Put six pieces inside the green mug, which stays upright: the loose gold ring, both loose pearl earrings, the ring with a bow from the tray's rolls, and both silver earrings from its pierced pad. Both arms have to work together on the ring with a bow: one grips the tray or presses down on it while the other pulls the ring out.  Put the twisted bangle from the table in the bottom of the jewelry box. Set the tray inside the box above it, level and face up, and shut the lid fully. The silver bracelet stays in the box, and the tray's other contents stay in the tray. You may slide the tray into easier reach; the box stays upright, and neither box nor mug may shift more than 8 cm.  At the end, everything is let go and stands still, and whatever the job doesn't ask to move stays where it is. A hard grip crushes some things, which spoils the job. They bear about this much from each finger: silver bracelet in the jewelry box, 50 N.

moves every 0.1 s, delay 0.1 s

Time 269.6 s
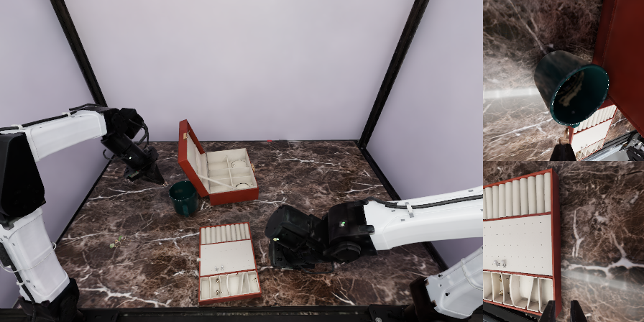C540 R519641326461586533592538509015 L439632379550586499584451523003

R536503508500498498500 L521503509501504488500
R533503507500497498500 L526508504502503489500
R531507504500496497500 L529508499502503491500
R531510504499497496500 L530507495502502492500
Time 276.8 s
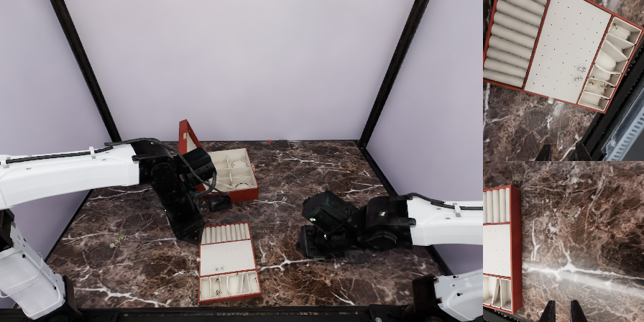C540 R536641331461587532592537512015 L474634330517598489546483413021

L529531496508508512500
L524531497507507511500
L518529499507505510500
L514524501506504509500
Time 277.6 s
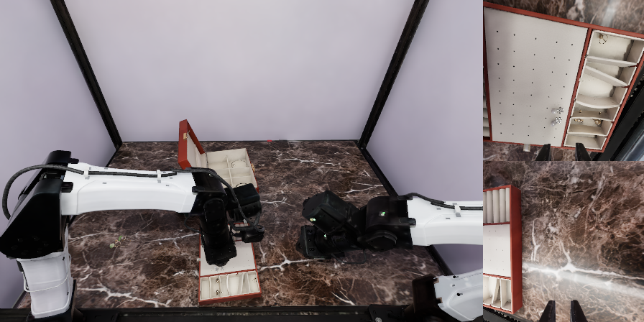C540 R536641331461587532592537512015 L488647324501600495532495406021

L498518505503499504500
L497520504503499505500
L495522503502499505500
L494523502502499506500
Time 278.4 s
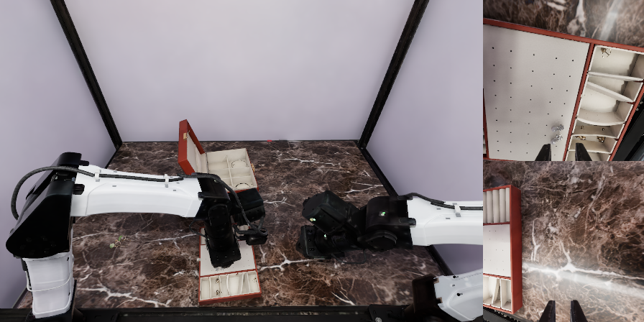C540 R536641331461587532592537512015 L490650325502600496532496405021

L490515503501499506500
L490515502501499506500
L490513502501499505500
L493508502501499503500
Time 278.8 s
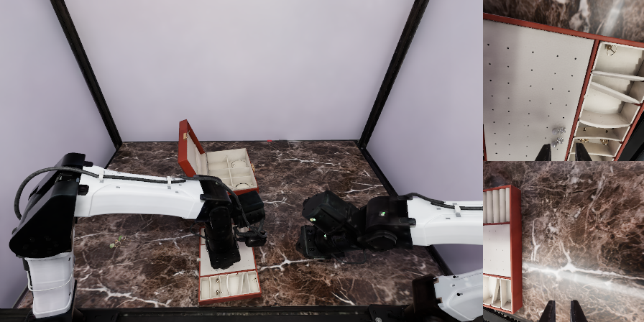C540 R536641331461587532592537512015 L489653325499600497532497405021

L497502502
L501499502
L501498502
hold
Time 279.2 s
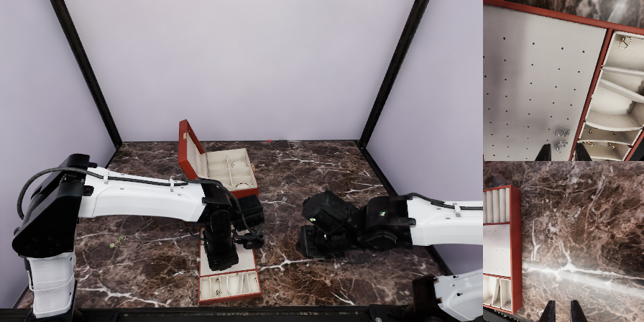C540 R536641331461587532592537512015 L488654325497600498532499405021

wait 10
L501502500
L501505500
L501505501
L501508501
L500511501
L499511500
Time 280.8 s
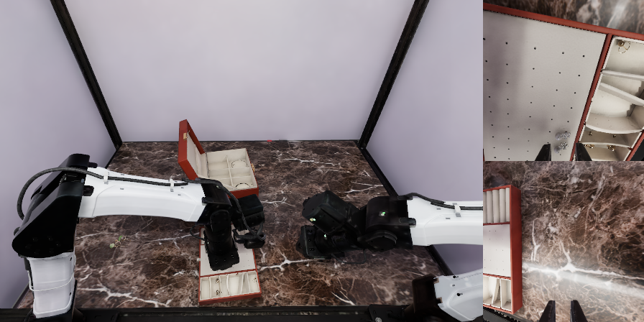C540 R536641331461587532592537512015 L488654325499600498532499405021

L498514500
L497516500
L497516500
L497514500
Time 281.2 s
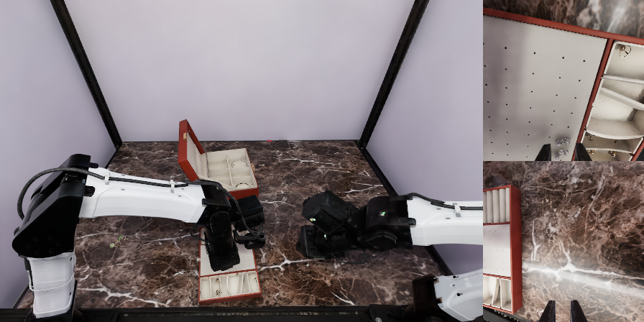C540 R536641331461587532592537512015 L489656325500600498532499405021

L497511500
L497510500
L497509500
L497509500499500503495
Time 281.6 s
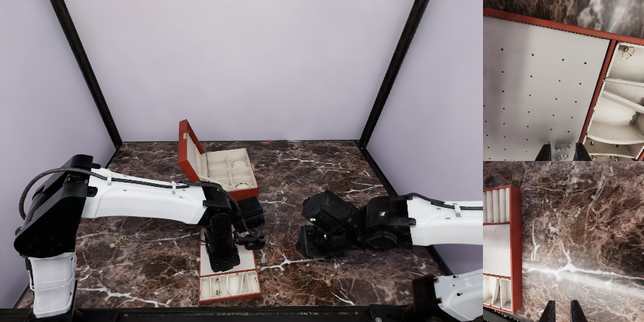C540 R536641331461587532592537512015 L489657325500600498532499405021

L496509500499500503495
L497506500499500502492
L498502500500500501492
L499500500500500500493
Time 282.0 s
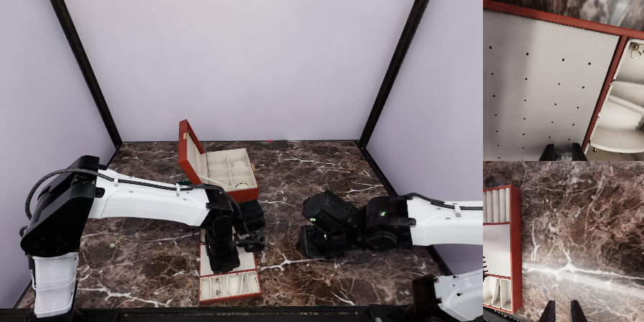C540 R536641331461587532592537512015 L488659325497600498532499405014

L499500500500500500495
L499500500500500500495
L499500500500500500495
L499500500500500500506
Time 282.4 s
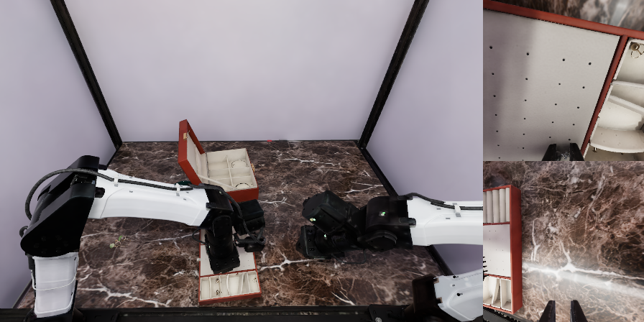C540 R536641331461587532592537512015 L488659325497600498532499405012

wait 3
L499491500
L499483500
L499474500
L501465501
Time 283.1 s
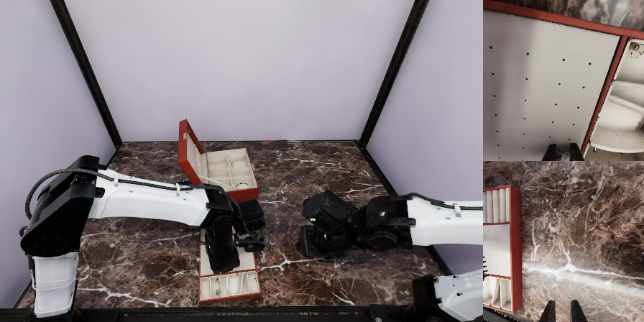C540 R536641331461587532592537512015 L488659325497600497532499405012

L500451499500497496500
L498441497500493492500
L494430494500487487500
L492421491500482482500
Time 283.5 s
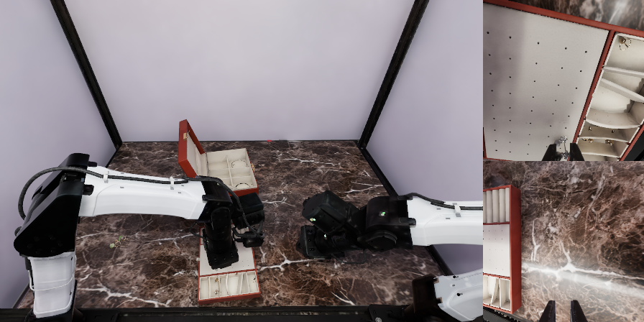C540 R536641331461587532592537512015 L487651325497600497535498406012

L491421491499479480500
L488426490497478480500
L483439495495477482500
L479449500493476483500
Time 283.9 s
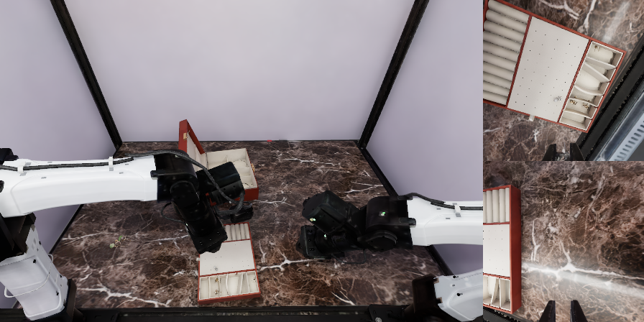C540 R536641331461587532592537512015 L484630324517599500550492414012

L475459508492476484500
L473464513491476485500
L473471519490477485500
L473476522490478485500
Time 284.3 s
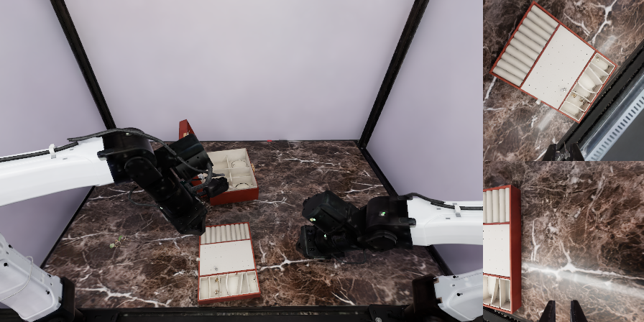C540 R536641331461587532592537512015 L476619329530595502567480429012

L482483514491485488500
L484484516492487487500
L485483518492487486500
L488485515493489487500
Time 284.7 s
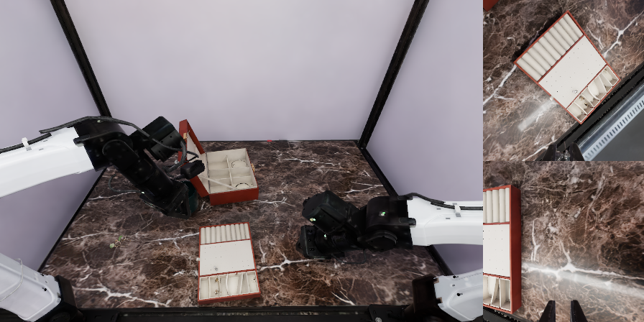C540 R536641331461587532592537512015 L467616337538593501578469446012

L485482521494487486500
L486481521495487485500
L490482516496490486500
L486482521496488486500
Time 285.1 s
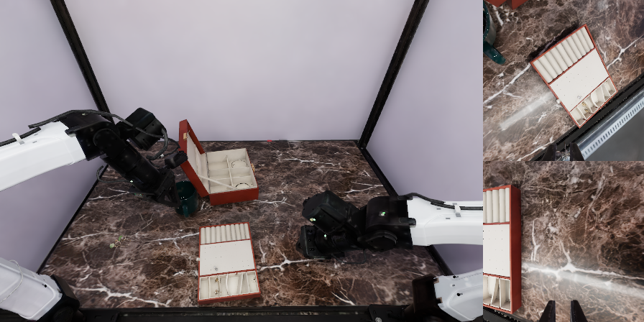C540 R536641331461587532592537512015 L459615345545589501583459462012

L487482523495488485500
L490482520496490486500
L489487526495488487500
L492492528494489488500
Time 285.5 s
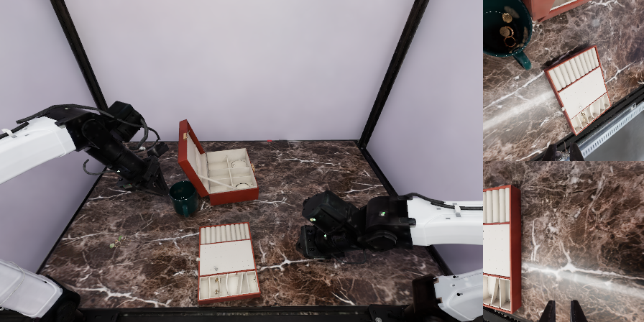C540 R536641331461587532592537512015 L451614353552586505584450478012

L494494528494490488500
L493499535493490490500
L497500537494491490500
L499501540494491491500
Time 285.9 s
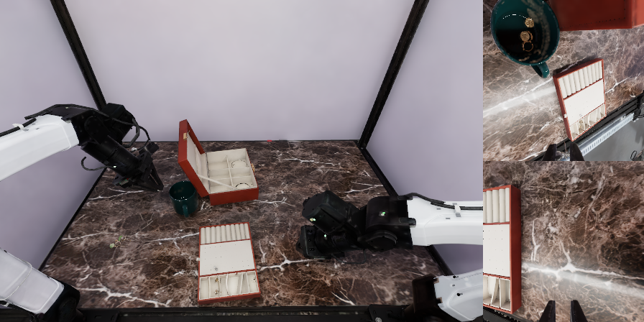C540 R536641331461587532592537512015 L445618360555583503583445495012

L500507540494492492500
L501509540494493493500
L503511540494493494500
L505504531497495495500
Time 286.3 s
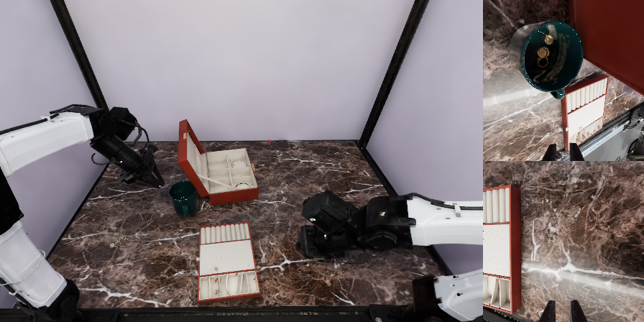C540 R536641331461587532592537512015 L442626370557582499582444509012

L510508528498496495500
L514511526498496495500
L516511527499496495500
L522515522500497495500
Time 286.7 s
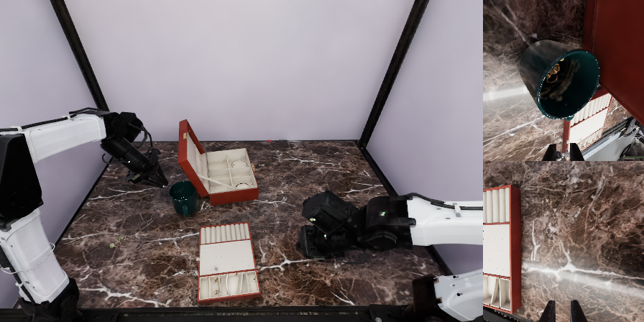C540 R536641331461587532592537512015 L442633377556582496582445517012

L525512515502498495500
L525504511504499495500
L526507505502500495500
L524508504501500496500
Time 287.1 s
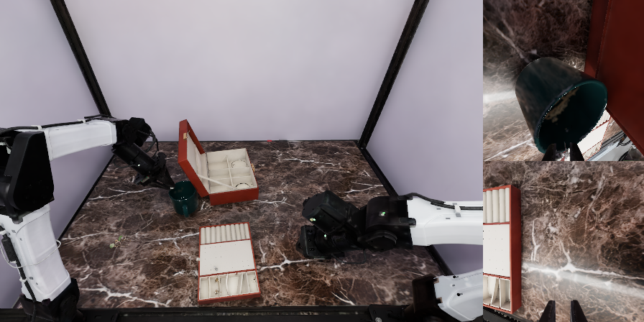C540 R536641331461587532592537512015 L445639380557582497581444520012

L522509503501500496500
L519506502501501496500
L518504502501501496500
L516502503502501496500
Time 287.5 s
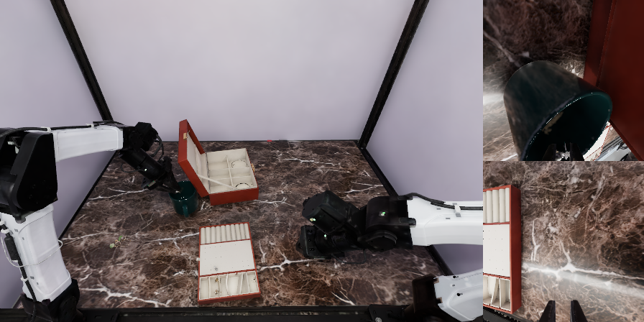C540 R536641331461587532592537512015 L448643380558582497580444520012

L517503502501501496500
L517503501501501497500
L518503501501501497500
L516502501501501497500
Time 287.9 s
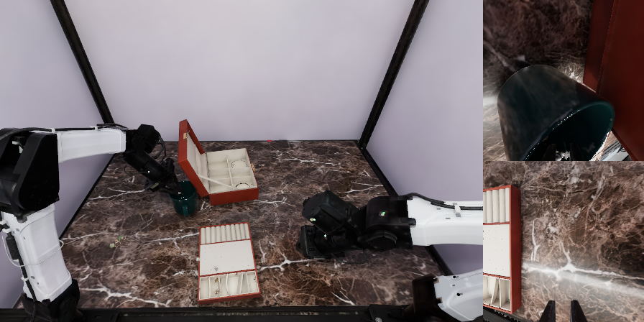C540 R536641331461587532592537512015 L450645381558581498580443520012

L514500501500501497500
L511499502
L510497502
L510496502501501497500
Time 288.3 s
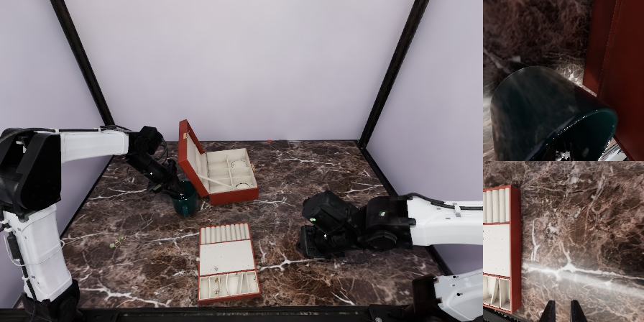C540 R536641331461587532592537512015 L451647380558581498580443520012

L510495502501501497500
L510495502501501497500
L509495501
L508495501
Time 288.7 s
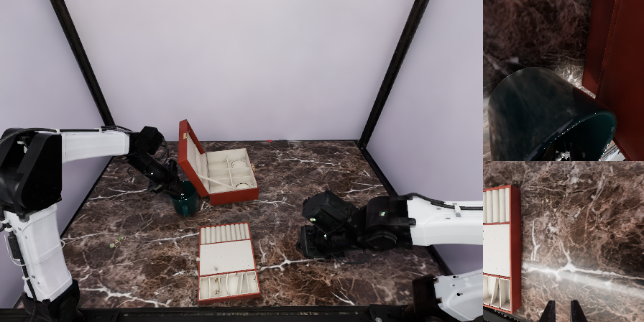C540 R536641331461587532592537512015 L452647381558581498580443520012

L505495502
L503496503
L502496503
L501496503
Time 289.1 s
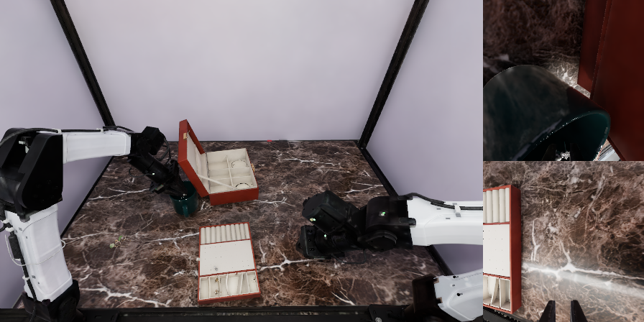C540 R536641331461587532592537512015 L454647380560580497579442519012

L500497503
L500498502
hold
hold
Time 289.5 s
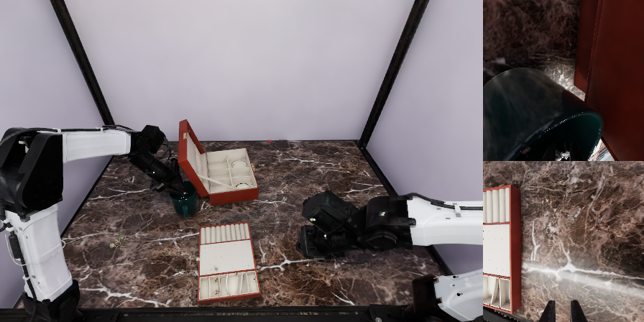C540 R536641331462587532592537512015 L454646381560580498579441519012

hold
hold
L499500499500500501514
L499500499500500500508
L499500499500500500505
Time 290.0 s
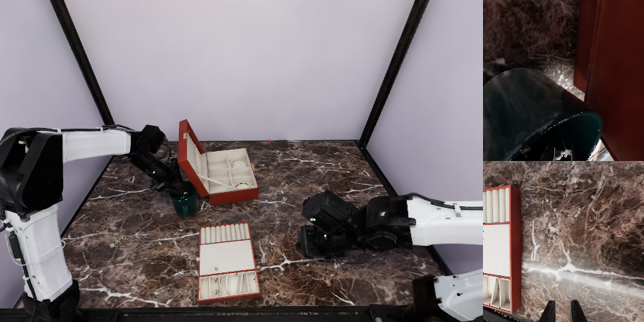C540 R536641331462587532592537512015 L454646381560580498579441519019

hold
L497492499
L494484499
L487474499
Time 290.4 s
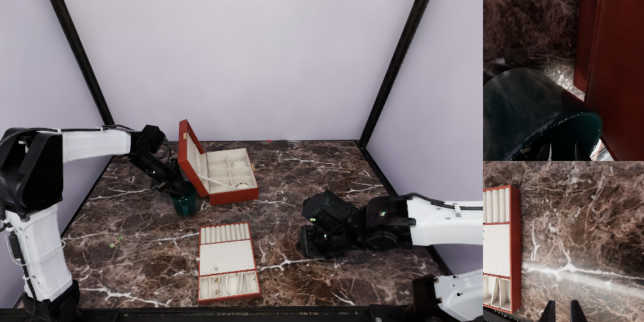C540 R536641331462587532592537512015 L454645381560580498579441519021

L480466499
L471462488502503501500
L465459477504505502500
L470469461507509502500
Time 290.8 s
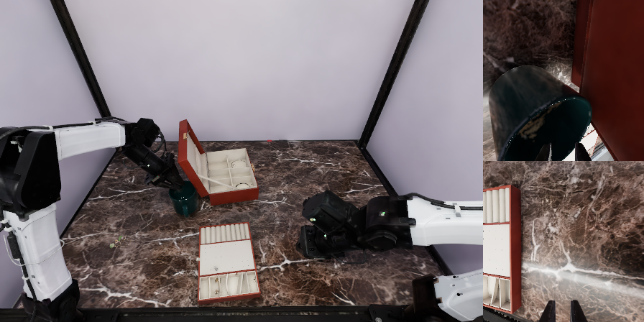C540 R536641331462587532592537512015 L450639382560580498579442519021

L477481452510513503500
L483498448509514504500
L485510447509514506500
L486514451510514506500
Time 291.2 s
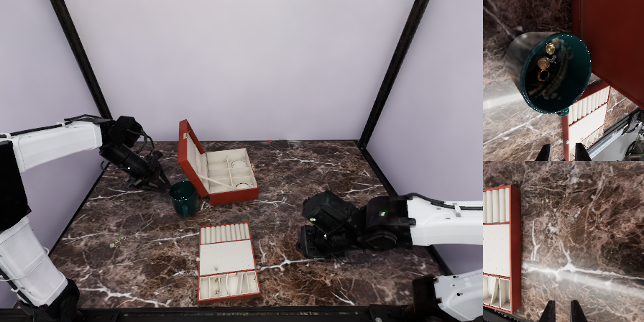C540 R536641331462587532592537512015 L444632370559580499580441507021

L487513456512514507500
L494511458514516508500
L500512460515517509500
L502513462513516509500
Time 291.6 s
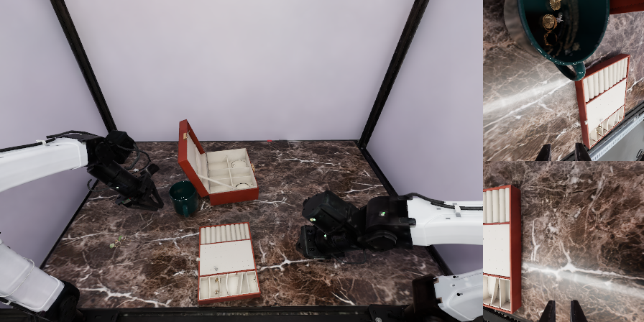C540 R536641331462587532592537512015 L442636356556583498583444493021

L508514465511515511504
L513514469510515513500
L514514474509513513500
L518514477507510515500
